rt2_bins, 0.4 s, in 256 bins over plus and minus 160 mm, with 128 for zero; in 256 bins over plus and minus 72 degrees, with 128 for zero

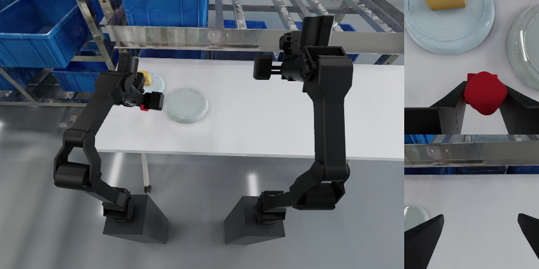R 355 -245 279, 76 3 -65, 3 -100 -1, 86. L 369 206 75, 44 -6 -90, -13 -99 0, 26. Camera -132 -14 718, 50 -1 -87, 1 -100 2

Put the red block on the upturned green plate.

0 128 128 128 128 128 128 0 150 57 126 128 128 110 213
